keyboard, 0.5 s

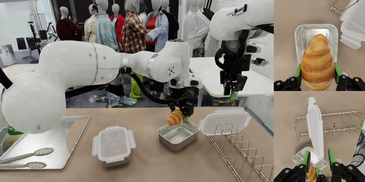R 365 310 606, 1 99 -12, 4 -12 -99, 37. L 169 425 632, 9 99 6, 56 0 -83, 62. Camera 554, -2 41 91, 100 5 0

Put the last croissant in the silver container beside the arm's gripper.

R> d1 f31 s19 i16 j1 x1 L> d2 f61 w2 x40
